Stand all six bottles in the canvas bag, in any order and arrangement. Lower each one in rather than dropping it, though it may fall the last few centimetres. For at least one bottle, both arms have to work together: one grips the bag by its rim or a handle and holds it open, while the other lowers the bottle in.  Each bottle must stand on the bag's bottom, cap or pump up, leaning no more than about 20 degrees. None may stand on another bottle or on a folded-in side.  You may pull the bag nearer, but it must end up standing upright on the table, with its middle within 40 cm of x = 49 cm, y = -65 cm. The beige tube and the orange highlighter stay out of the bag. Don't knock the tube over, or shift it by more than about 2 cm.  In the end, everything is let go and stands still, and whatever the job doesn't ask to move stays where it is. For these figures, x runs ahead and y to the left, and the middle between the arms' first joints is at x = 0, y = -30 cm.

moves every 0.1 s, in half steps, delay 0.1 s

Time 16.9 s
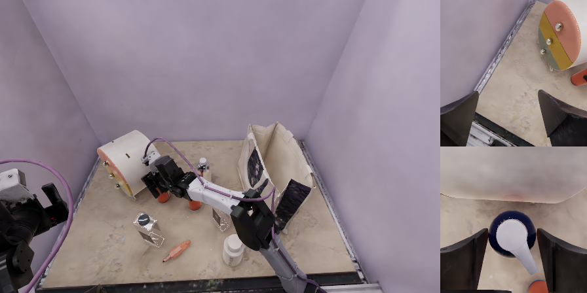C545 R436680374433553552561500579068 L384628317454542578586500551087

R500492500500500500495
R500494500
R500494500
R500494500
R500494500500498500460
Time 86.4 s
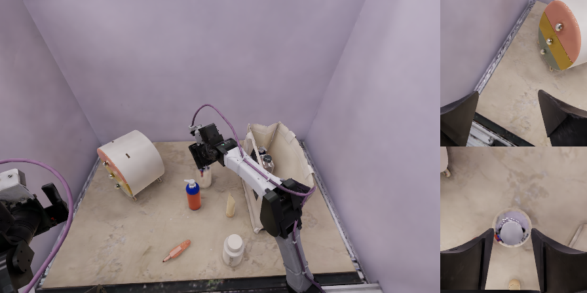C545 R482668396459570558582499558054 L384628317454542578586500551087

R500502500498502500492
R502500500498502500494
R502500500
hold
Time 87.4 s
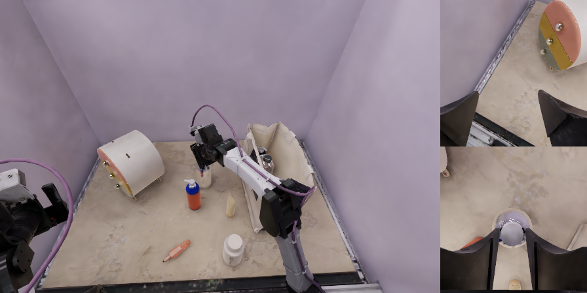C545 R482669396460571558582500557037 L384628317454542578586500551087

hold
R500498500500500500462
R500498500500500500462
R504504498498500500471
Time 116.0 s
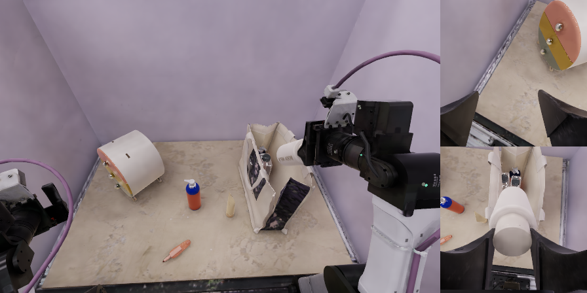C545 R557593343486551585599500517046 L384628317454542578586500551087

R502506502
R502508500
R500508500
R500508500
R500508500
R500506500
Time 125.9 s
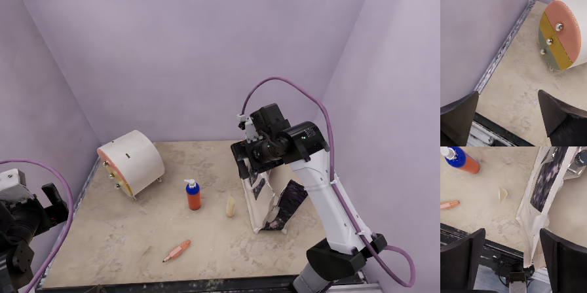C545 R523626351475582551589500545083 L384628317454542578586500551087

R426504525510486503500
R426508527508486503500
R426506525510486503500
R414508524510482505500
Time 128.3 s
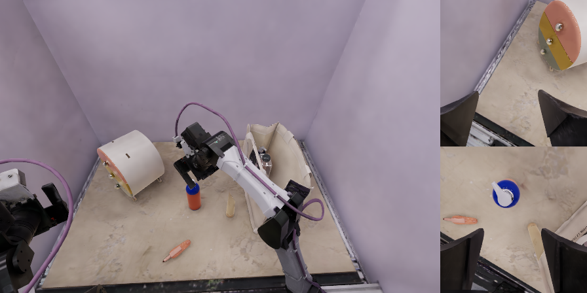C545 R482655361467588535572500569083 L384628317454542578586500551087

R479504507506492504500
R482496505506492504500
R482494503506494504500
R482494503506494504500
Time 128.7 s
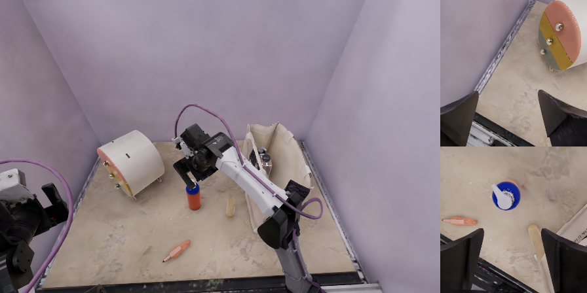C545 R481656362467588534572500569083 L384628317454542578586500551087

R482494503506494504500
R484494503506494504500
R490496503504496502500
R494498504
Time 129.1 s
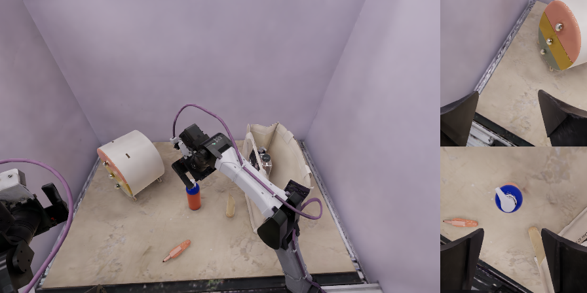C545 R479655362465587535570500571083 L384628317454542578586500551087

R500500502
hold
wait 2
R494524502
R486550505
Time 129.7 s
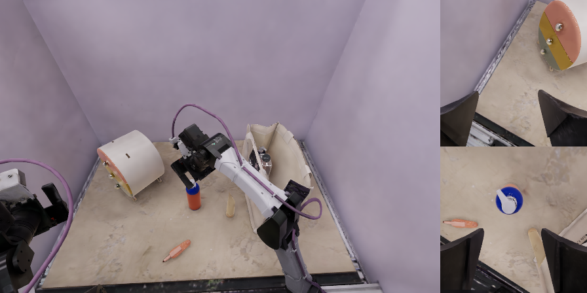C545 R479656362464586536570500571083 L384628317454542578586500551087

R479578507
R477582506
R477548510506502506500
R477540518507502509500
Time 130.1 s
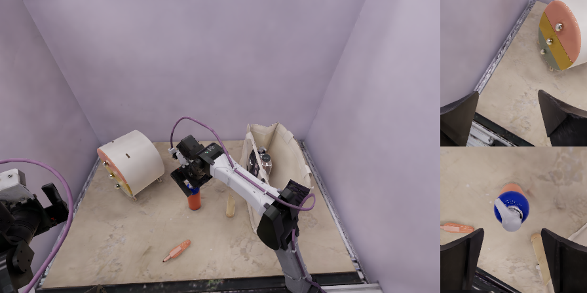C545 R477672362468589531569500572083 L384628317454542578586500551087

R476538522509502511500
R482546521508502507500
R487546515504504504500
R489524513504502504494
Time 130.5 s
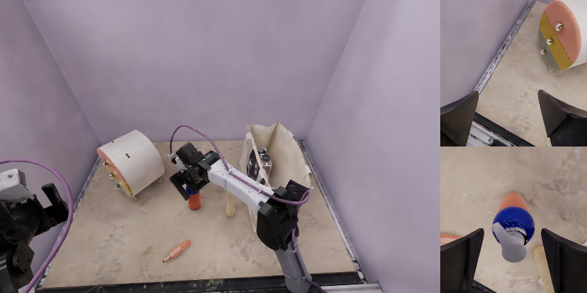C545 R474678364465587534569500572083 L384628317454542578586500551087

R493514510504502504494
R500512504500502500495
R504512498
R506508498
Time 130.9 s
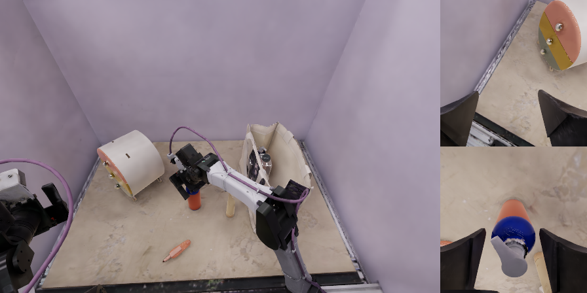C545 R472679366463586536569500572078 L384628317454542578586500551087

R506508498
R506508498498502498492 L522504508500510500500
R504508498498502498492 L541508515500522502500
R504508498498502498487 L569514521502536504500
R504506498498502500492 L580520524502542506500
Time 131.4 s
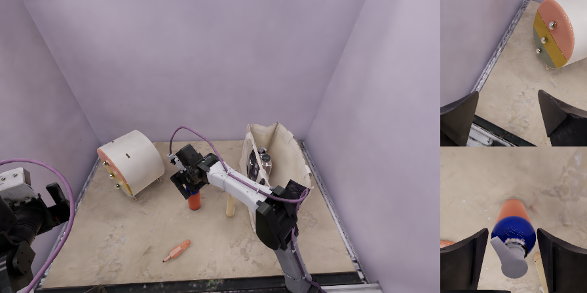C545 R473679365464586535569500572068 L389629319462543582591500542087

R502504498498502500495 L557516516502530506500
R502502500500502500460 L555510520503530508500
R500496502500502502460 L557508522505530508500
R500496502500502502460 L547512521501526508500
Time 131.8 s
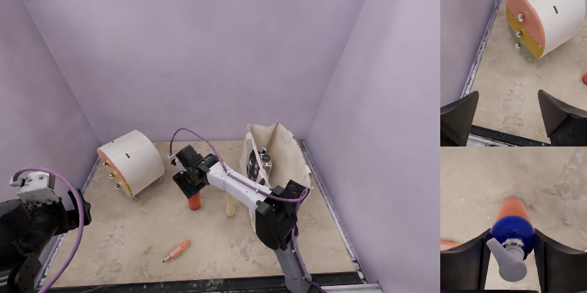C545 R473680365465587535569499572055 L401631321479541589597502523087

R496480506502502502460 L555512522503530508500
R491464509504502504460 L554508524505530508500
R491464509504502504490 L547506521505526508500
R491438509506502506490 L556508524507532509500
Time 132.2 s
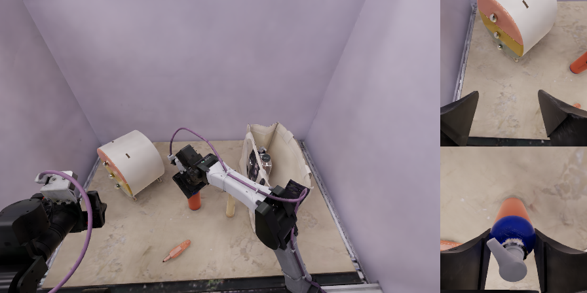C545 R473680365465587534570499572055 L412634324496541591600504502087

R493414510507502509490 L558508526509532509500
R493412510509502511490 L549508522507526509500
R502394506513502513490 L555506522507530509500
R514386501513504513490 L552502524510528507500
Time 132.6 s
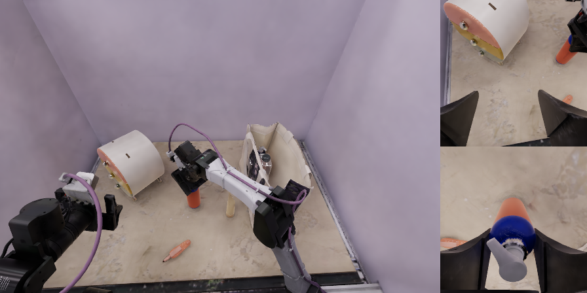C545 R472675366465587535570500571055 L420635327510539592599507487087

R522378498513506513490 L552506526508528507500
R530354496517508517490 L560510526506532506500
R536336495523510520490 L562510527508534507500
R532350496521508520490 L549506522506526504500
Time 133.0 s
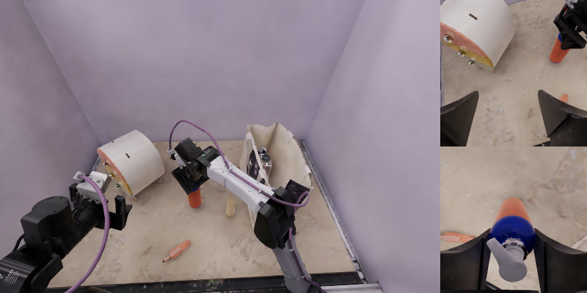C545 R475670363466588534571500571055 L427636330521537590596510474087

R538346499525510520490 L553506520508528505500
R530372506523510518490 L537500515506522502500
R542372501523512518490 L549504516508528503500
R550364498523514518490 L557508518506532502500
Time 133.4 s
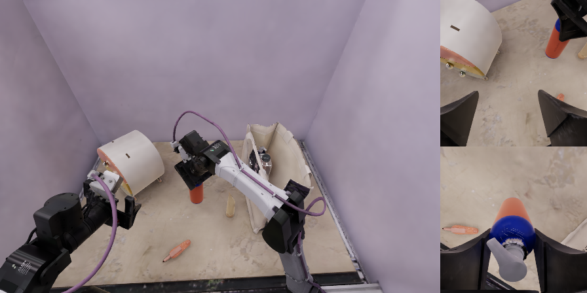C545 R478659362463585538573501569055 L433637332529536588593511464087

R561350494525516520490 L569512519508536503500
R550366498525514518490 L555510516506530502500
R538386501523512516490 L539504511506522502500
R540388499523512516490 L541500511508522501500
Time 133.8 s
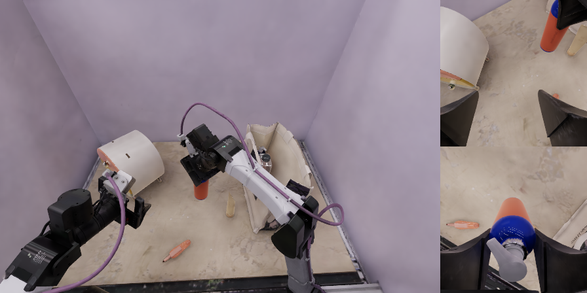C545 R484649360462582543576501565055 L440640335540537584587513453087

R548382495525514516490 L555504514508530503500
R563362492527518518490 L569508515510536503500
R554368496529516520490 L555506512508530503500
R542382499527512518490 L538504507506522500500
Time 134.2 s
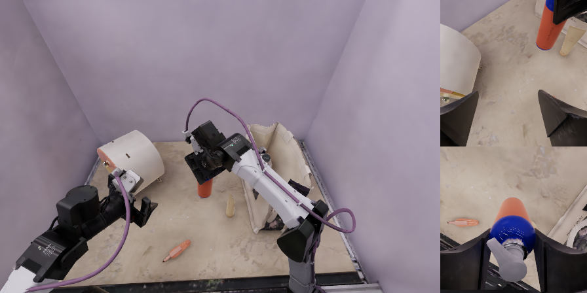C545 R489642359463581546579500562055 L447640336550535580581515443087

R544386499527514518490 L542504507506524500500
R552384496527516516490 L555504510508530501500
R567370493529518518490 L569508515510536501500
R561372494529516518490 L559510510508532501500
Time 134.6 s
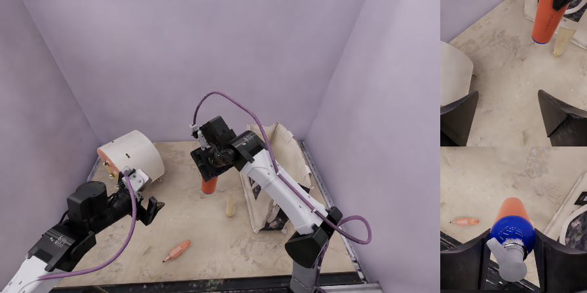C545 R493637357463579550580500559055 L451641338556534576576515437087

R567362493533518520490 L562508508508532501500
R569362491535518521490 L564502507510534499500
R575366487533520520490 L575502511512540499500
R565382493529518518490 L562502508510532499500
